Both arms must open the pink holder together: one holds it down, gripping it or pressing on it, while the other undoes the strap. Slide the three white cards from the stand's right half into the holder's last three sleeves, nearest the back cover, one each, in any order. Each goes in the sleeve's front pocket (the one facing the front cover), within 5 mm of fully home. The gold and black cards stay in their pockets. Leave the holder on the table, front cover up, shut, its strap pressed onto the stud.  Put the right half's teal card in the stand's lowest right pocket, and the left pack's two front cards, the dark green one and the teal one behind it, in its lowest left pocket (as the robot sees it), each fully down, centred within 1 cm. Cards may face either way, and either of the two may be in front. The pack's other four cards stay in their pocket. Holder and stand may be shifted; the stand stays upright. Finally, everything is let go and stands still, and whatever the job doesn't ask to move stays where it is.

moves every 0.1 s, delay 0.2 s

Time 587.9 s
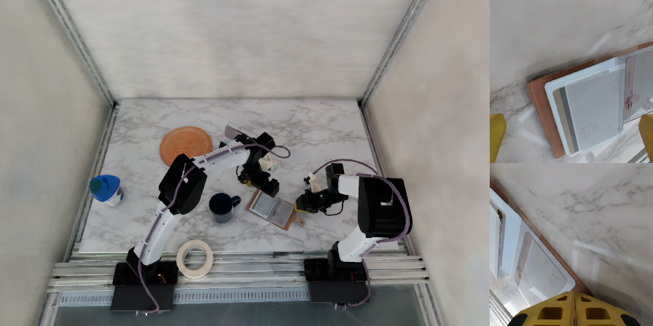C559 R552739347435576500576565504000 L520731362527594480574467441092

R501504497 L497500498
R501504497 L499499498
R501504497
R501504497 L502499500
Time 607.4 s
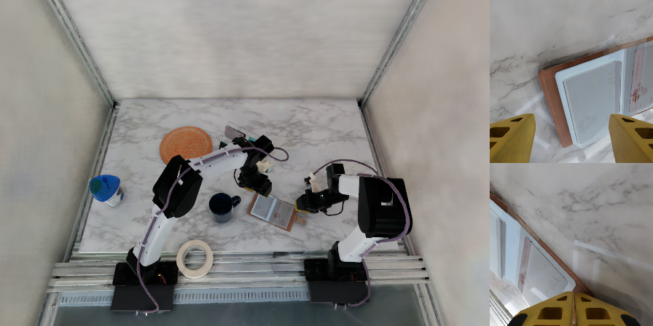C559 R552739346435576500576565503000 L519729358525595483579469447050

R500504497 L499503498
R500504497 L499505498
R500504497 L499506498
R500504497 L500511498
R500504497 L500515498
R500504497 L500516498
R500504497 L500519498
R500504497 L500522497
R500504497 L500524496
R500504497 L501525497
R500504497 L501526497
R500504497 L501524497
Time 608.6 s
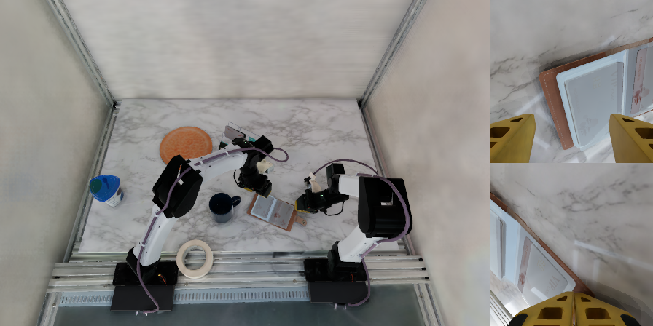C559 R552739346435576500576565503000 L519731358526595483579469447050

R500504497 L500524496
R500504497 L500523495
R500504497 L499523495498500502500
R500504497 L499523495498500502500
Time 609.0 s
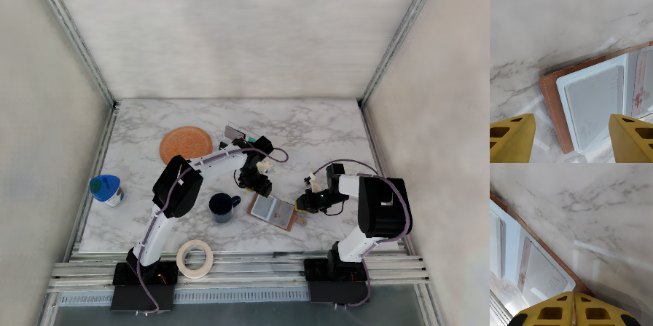C559 R552739346435576500576565503000 L519731359526595484579469447050

R500504497 L499520495498500502500
R500504497 L501512497
R500504497 L502503499
R500504497
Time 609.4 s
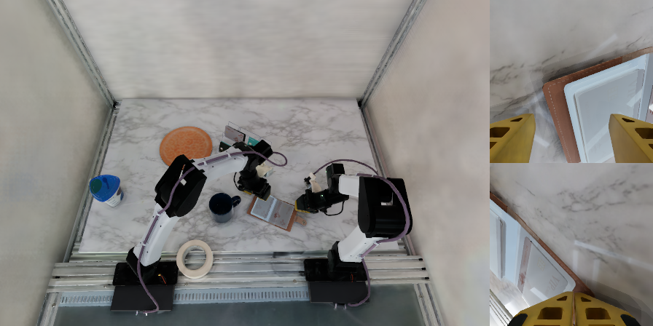C559 R552739346435576500576565503000 L518737358524595482580470448050

R500504497
R500504497 L502499501
R500504497 L503499500
R500504497 L506499499
R500504497 L508499498
R500504497 L511499497
R500504497 L513499496
